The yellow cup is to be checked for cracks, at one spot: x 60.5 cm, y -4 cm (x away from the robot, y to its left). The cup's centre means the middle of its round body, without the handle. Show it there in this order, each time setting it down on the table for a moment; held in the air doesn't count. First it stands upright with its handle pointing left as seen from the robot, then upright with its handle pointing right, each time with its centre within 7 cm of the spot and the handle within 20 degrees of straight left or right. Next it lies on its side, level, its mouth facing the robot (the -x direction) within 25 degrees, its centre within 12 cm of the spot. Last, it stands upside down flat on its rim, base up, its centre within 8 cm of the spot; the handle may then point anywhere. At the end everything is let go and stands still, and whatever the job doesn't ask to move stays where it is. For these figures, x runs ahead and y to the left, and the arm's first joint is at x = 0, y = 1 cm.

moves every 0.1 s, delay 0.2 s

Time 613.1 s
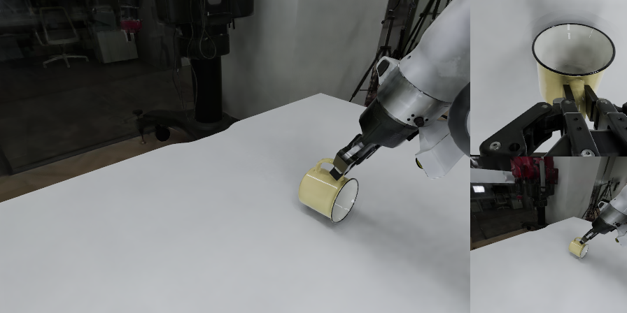C532 R547581363472590534423500436017e596434300

R500507501500500499540
R500508500499500499540
R500508499499500499540
R498507503493500495532
R495506506488500490522
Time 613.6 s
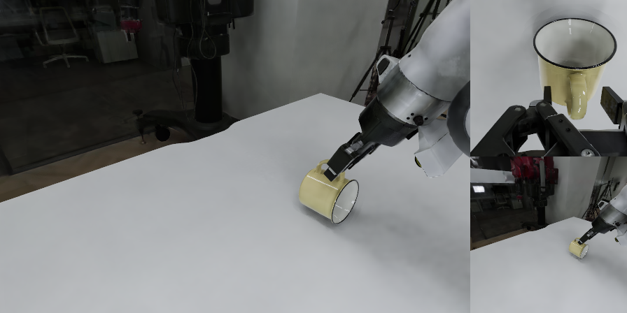C532 R547581364471589534423500436061e596434300

R492502510483500486513
R491496513481500484500
R491492513480500484500
R493491512480500483500
R493494511480501483500
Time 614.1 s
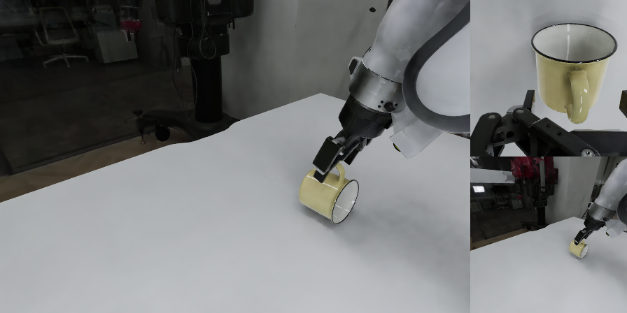C532 R545583366483597519423500436088e597434301

R492497510479501483500
R490504510479501484500
R488510510478501484500
R488515510478500484500
R487519510478500483500
